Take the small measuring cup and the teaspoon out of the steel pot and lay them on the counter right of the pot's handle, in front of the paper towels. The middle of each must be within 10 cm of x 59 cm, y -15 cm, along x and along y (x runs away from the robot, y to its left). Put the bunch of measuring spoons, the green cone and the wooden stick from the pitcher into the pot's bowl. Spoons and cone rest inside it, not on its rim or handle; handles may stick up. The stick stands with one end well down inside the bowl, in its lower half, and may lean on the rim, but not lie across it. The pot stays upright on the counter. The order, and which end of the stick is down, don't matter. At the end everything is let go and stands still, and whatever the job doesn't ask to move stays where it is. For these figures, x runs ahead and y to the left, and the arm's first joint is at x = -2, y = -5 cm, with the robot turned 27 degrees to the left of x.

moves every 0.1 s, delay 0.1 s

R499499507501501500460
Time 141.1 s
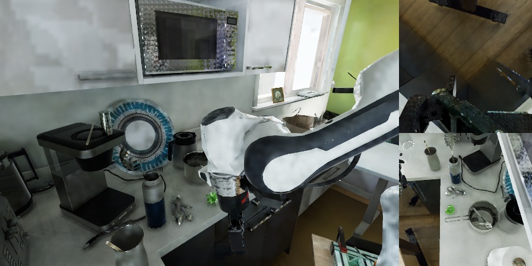C521 R524615345520598499483502401087e624512331

R497499515501503500460
R494497529503505500460
R491496543504507500460
R490496539504507500460
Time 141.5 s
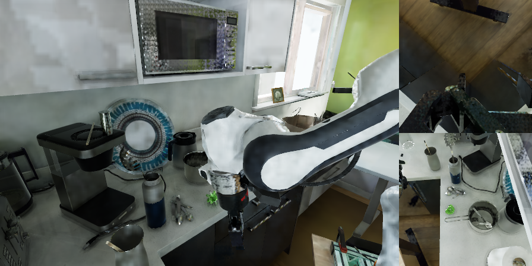C521 R524614349520598500482503402061e624512331

R488495542504508500460
R486495544505509500465
R485494549505510501475
R485494552506510501483
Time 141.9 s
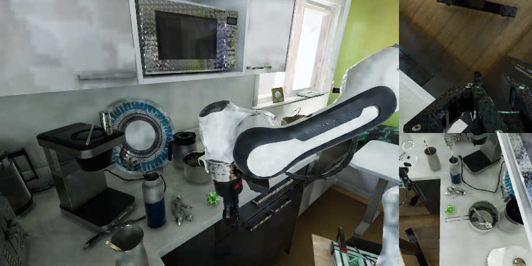C521 R522613360519598502475507403025e621512333

R485494554506510501493
R484494554506510500500
R487495539504508500500
R486496539504508500500
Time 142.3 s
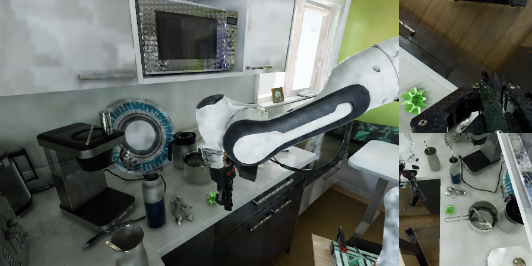C521 R519612374518598505467511406013e617513336

R487495541504509500500
R486494548505510500500
R489495539504507500500
R488496541504508500500
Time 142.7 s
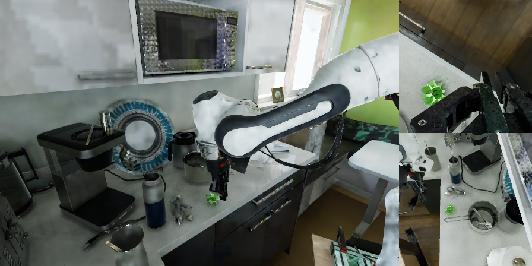C521 R517611385518598507460514409013e613513339

R488496543505508500500
R487494549505509500500
R489495539504507500500
R488496541504508501500
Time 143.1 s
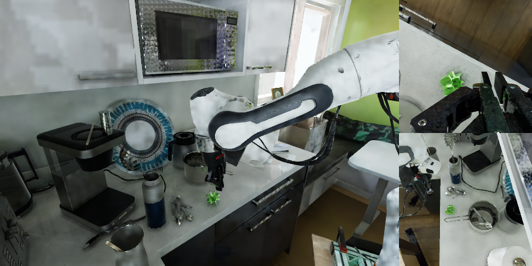C521 R515610396518598510454517413013e609515342

R488496544505509501500
R487495550505510501500
R489496540504508500500
R488496542504508500500
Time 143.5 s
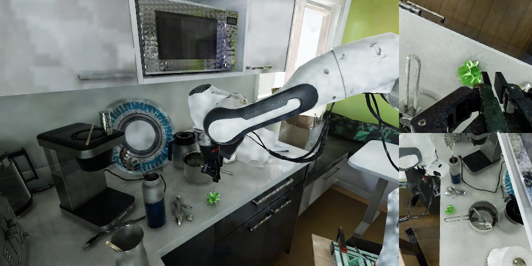C521 R513609407517598512448519417013e605516345

R487496544505508500500
R486495550505509501500
R489496540504507500500
R489496542504508500500
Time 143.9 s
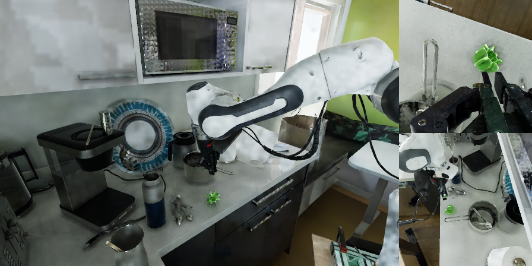C521 R510608418517598514442521421013e601518349

R489496544504509500500
R488494550505510500500
R491495540504508500500
R491496542504508500500
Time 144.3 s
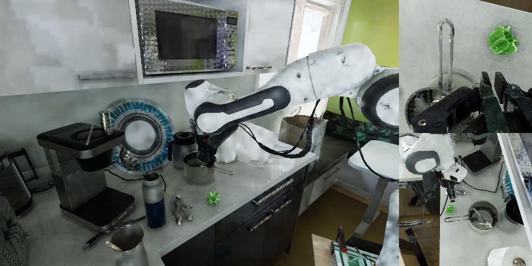C521 R507607429516597517436523427013e596521353

R491496543504508500500
R490495549504510500500
R492496539503508499500
R491498542504508499500
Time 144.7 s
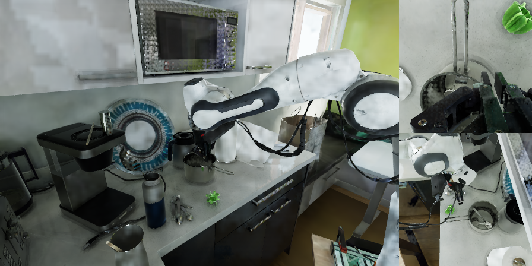C521 R505606440515597520431524432013e592525358

R490499544504509500500
R490499548505510500500
R492499539503509500500
R493502537503508500500
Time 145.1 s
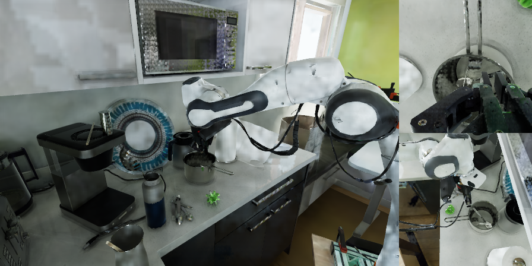C521 R503606451515596522426526438013e587529363

R493503533503508500500
R493504530503508500500
R494504527503507500500
R495503524502506500500
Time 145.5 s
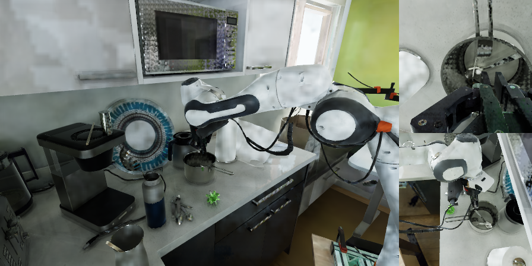C521 R501607460515596524422526443013e583534367

R497502518501505499500
R498503514501505499500
R499504512501505499500
R499506511501505500500
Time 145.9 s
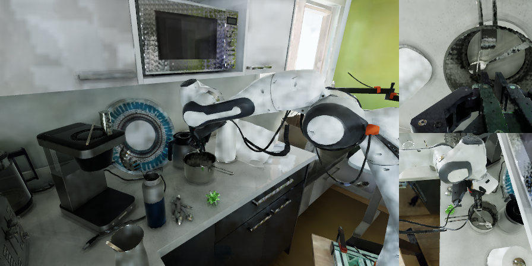C521 R500608464515596525420527446013e581537369

R500507511501505500500
R500507511502504500500
R499506511502504500500
R498503510502503500500
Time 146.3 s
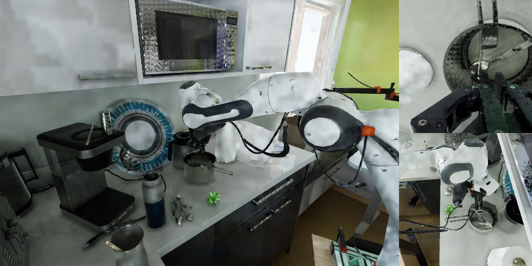C521 R500610465516595525419527449013e580538370

R498501509
R498500508
R499500508
R499500508
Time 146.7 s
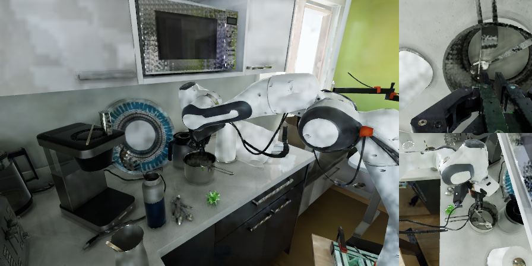C521 R500611465516595525418527450013e579539370

R499500507
R499500505
R500500503
hold
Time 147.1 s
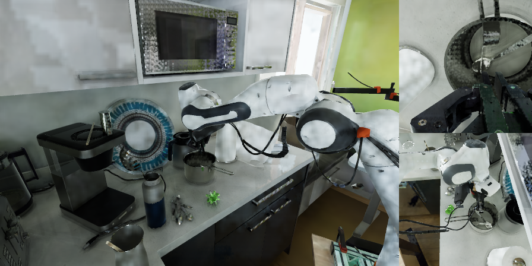C521 R499611467516595527417528451013e579540371

hold
hold
R501500498
R501500498
R501500498
R501500498
R501500498
R501500498
R501500498
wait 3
R501507500
R502514502
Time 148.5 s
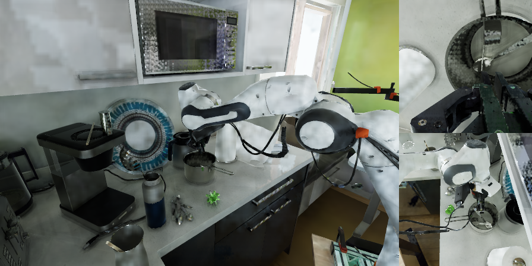C521 R500611468517595527417528451013e579541371

R505528505
R506540509500501501500
R507549512
R508551513
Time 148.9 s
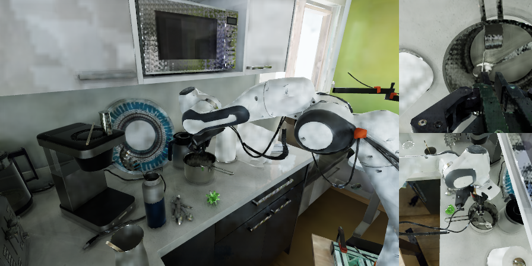C521 R501617468518595526417529451013e578541372

R506538510
R505532509
R504526509
R502519507
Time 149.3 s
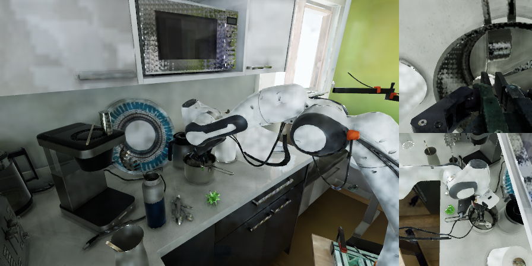C521 R503630471518595525417528452013e577544374

R503519507
R503518508
R503518508
R503516508
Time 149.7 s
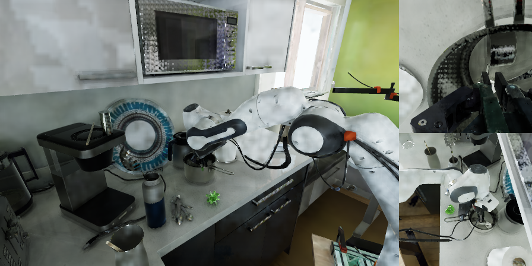C521 R504635472518595525417528451013e577545375

R503514507
R502513507
R502512506
R502512506
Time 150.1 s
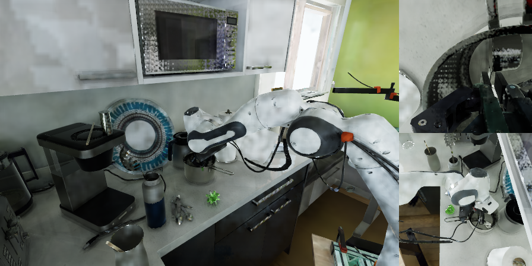C521 R504638473518595525417528451013e577546376

R503512507
R503510506
R502507506
R501505505
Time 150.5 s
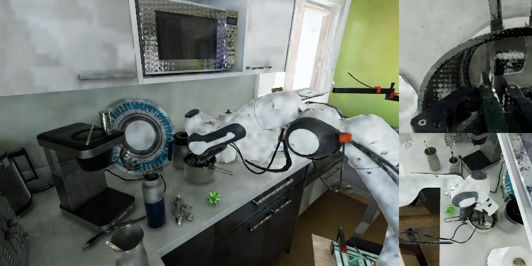C521 R505641473518595525417528451013e576547377

R501503504
R501503504
R501503504
R502503503
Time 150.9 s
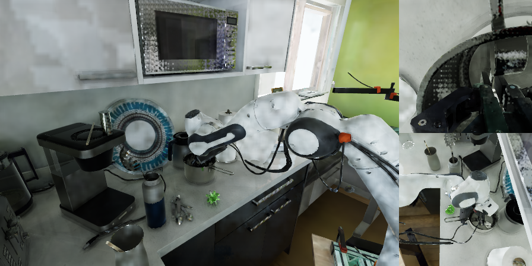C521 R505642474517595525417528452013e576547377

R502501502
R501500500
hold
R500498499
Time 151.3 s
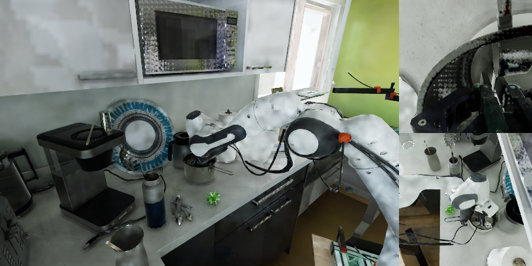C521 R505642475516595526417527452013e577547377

R500498498
R500498498
R500498498
R500498499
R500498499
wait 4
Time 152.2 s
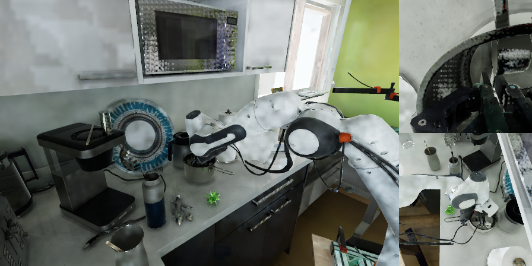C521 R505642475516595526417527452013e577547377

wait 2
R501500499499501500487
R501500499499501500487
R501500499499501500489
hold
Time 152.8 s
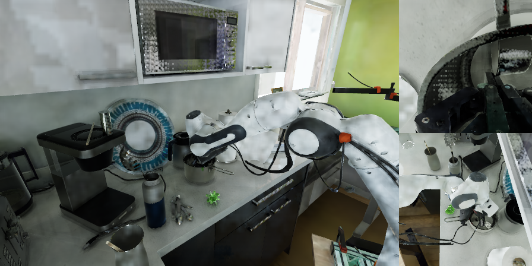C521 R505642475516595526417528452004e577547377

hold
hold
hold
hold
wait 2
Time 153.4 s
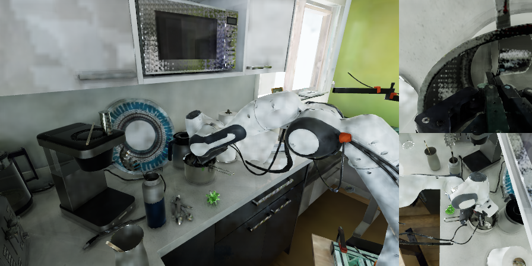C521 R505642475517595526416528453003e577547377

hold
hold
hold
hold
hold
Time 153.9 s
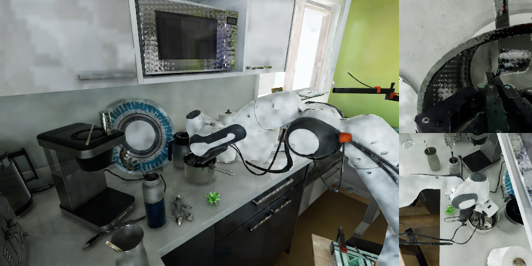C521 R505642474517595526416527453003e577547377

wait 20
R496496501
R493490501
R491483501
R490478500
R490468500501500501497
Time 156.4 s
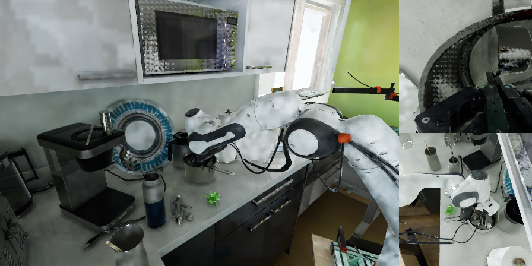C521 R504639475516595526416527453003e576547377

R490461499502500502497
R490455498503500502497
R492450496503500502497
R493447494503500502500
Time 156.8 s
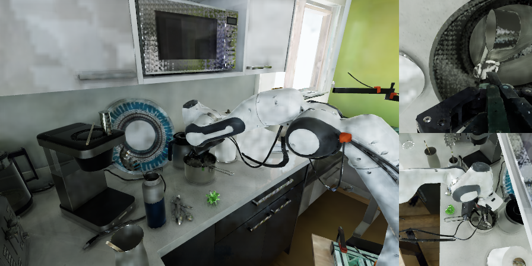C521 R500629476514595528416526453000e577547376

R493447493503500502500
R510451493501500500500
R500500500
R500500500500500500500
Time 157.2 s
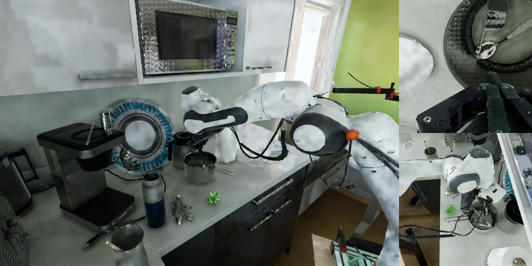C521 R498614476512595530415525453000e578544375

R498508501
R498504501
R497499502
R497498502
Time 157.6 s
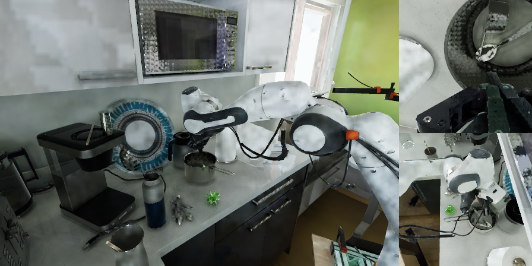C521 R498616476513595529415526453000e578544375

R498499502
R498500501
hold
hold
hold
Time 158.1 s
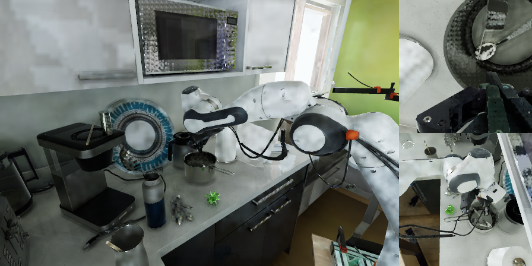C521 R498615476512595530415525453000e578544375

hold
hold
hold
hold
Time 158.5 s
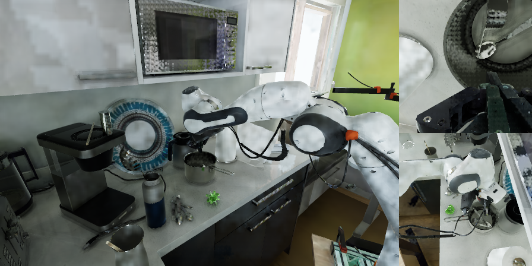C521 R498615476511595530415525453000e578544375

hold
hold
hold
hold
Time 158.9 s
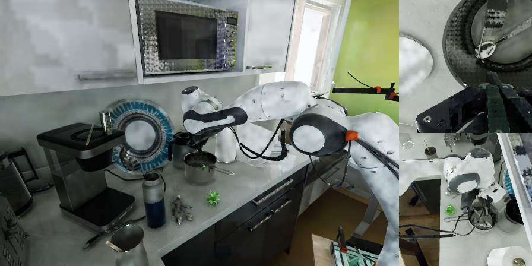C521 R498615476512595530415525453000e577544374

hold
R504503494499504499514
R508507488497508497513
R512517485496510496511
R514525485496511496500
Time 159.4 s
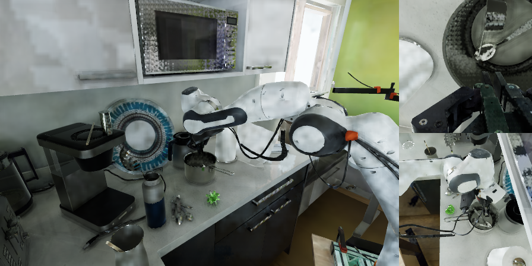C521 R498616475513595529414526455012e577544374

R514534493497509497500
R514540499498506497500
R511530502499504498500
R508527505500503500500
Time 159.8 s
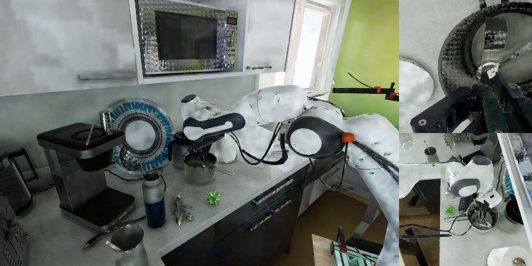C521 R502626473518595525413527460013e576546375

R506524505
R505516504
R505516503
R504515503
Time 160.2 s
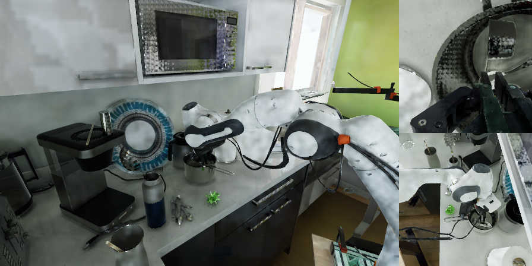C521 R504633475519595525413528460013e575548376

R504516503
R504514503
R504512503
R503510503
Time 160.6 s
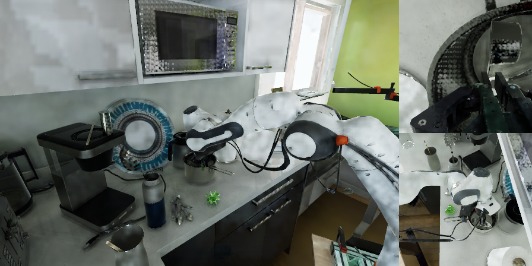C521 R505638475519595525412528461013e575549376

R503510503
R503510502
R503510502
R502508502
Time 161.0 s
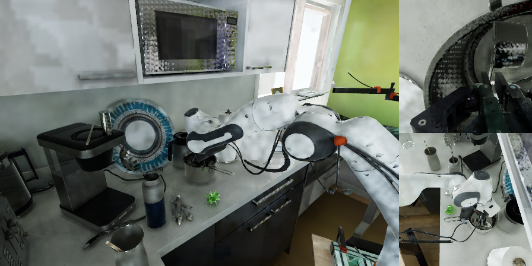C521 R505640476519595525412528461013e575549377

R501505501
R501503501
hold
hold
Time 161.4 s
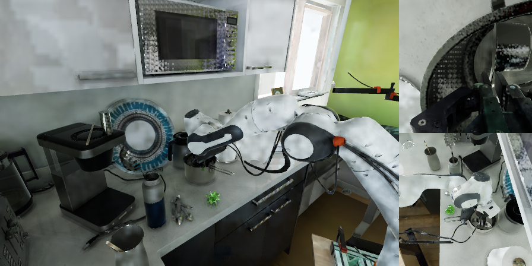C521 R506642477519595525412528461013e575550377

hold
hold
R499501498
R499500498
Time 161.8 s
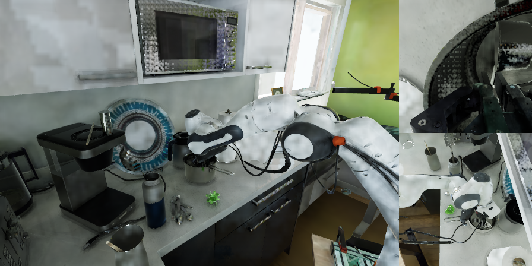C521 R506642477519595525412527462013e575550378

R499500498
hold
hold
R500499499500500499487
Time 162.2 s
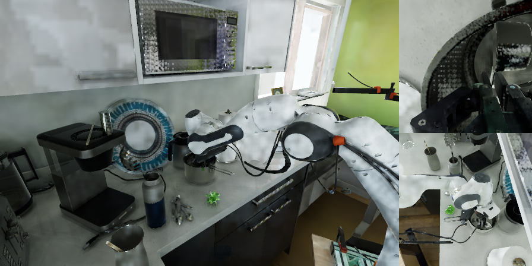C521 R506642477518595524411527462013e575550378

R500499499500500499487
R500499499500500499489
R502499500
R502499501
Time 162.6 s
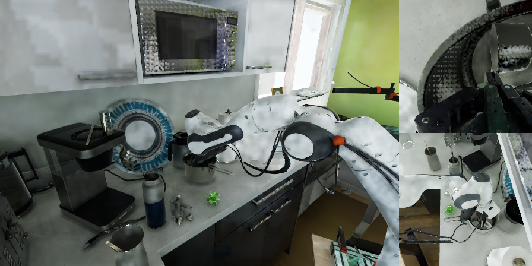C521 R505642476518595524411526462003e575550378

R502499501
R502499501
R502499501
R502499501
R502498501
R501498501
hold
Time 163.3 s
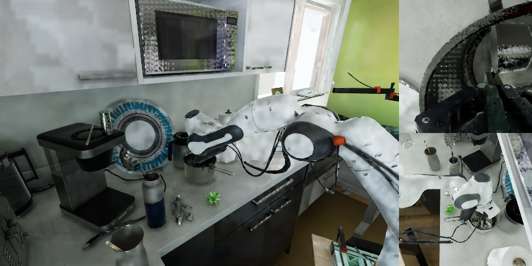C521 R506642476519595524412527462003e575550378

hold
R499499501
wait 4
R497495500
R494490500
R492483500501500501497
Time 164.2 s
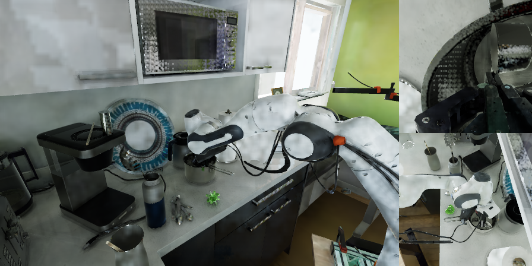C521 R506641477519595524412527462003e575550378

R489478499
R488469497502499502497
R488461494503499503497
R489454493504499504497
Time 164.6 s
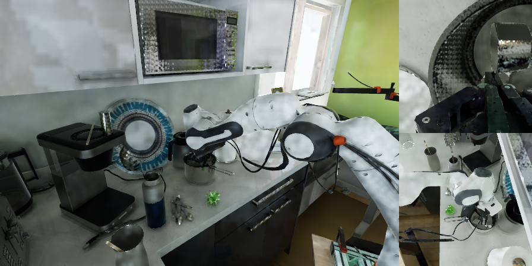C521 R503635478518595526411527463003e575549377

R490450492504500504497
R492448491504500503497
R493449491504500503497
R510461493
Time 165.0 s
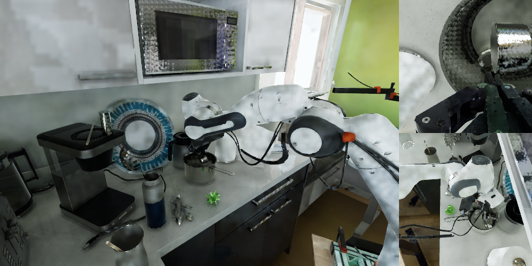C521 R499620477513594530410524464003e577545375

R527472494500500500497
R536484494
R545494493497499498497
R550500491497498498497
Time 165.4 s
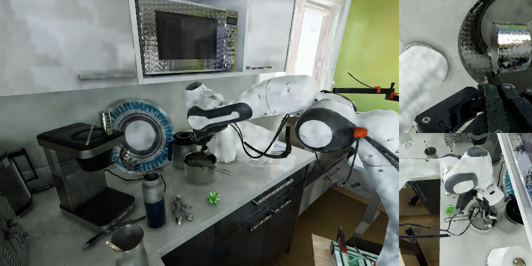C521 R504610477513594532409524466003e581539372

R554504491496497498497
R540504491497496499497
R540505490498496500497
R541506490498495500497
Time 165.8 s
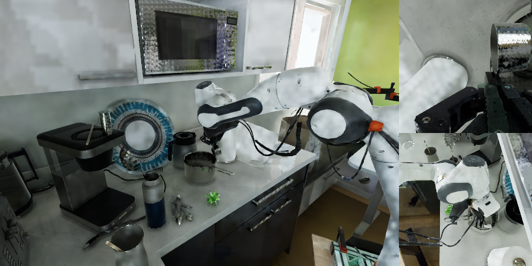C521 R518610477517594529409526467003e587533370

R547508490498495500497
R537506491498495501497
R539508491498496501497
R541509491498496501497
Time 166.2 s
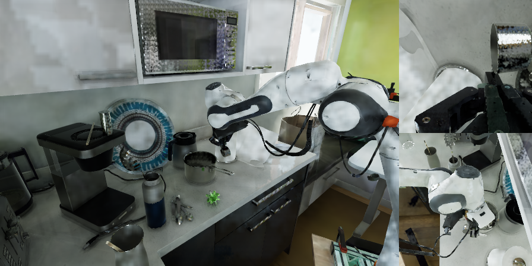C521 R529612477518594527410527467003e592529368

R546512491498496501497
R536510492499495501497
R536513491499495501497
R536517490498495501497
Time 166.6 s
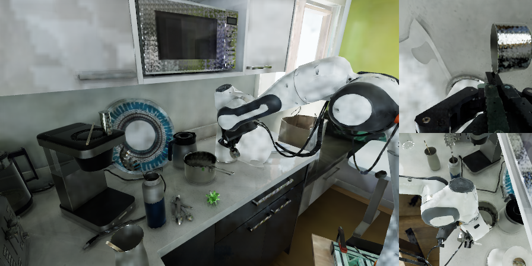C521 R540614477520595526410528466003e597525366

R541521490498496501497
R532517492499496501497
R530522493499496501497
R527527492499495502497
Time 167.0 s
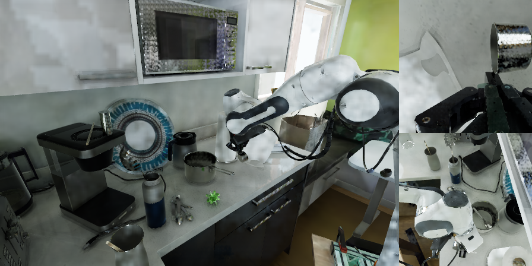C521 R550620476521595524410528466003e601523365

R529534492499495502497
R525539493500496502497
R520538493500496502497
R513534493500496502497
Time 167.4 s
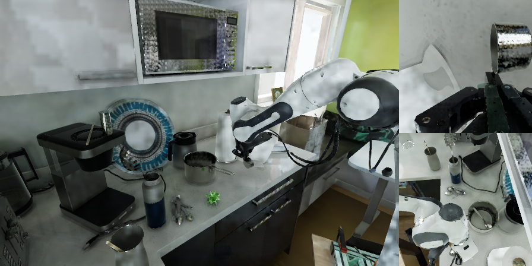C521 R558629475521595523411528465003e602523365

R507524495500496502497
R504521497501497502497
R502519499501497502497
R502518500501497501497
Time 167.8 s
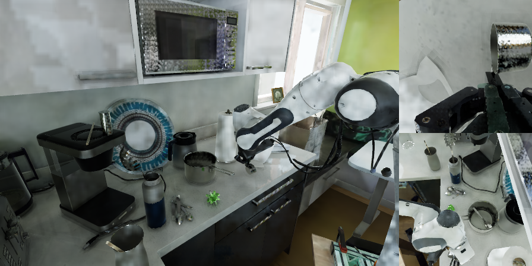C521 R560636474520595523411527464003e602524366

R502516500
R502515500
R501514500
R501514500
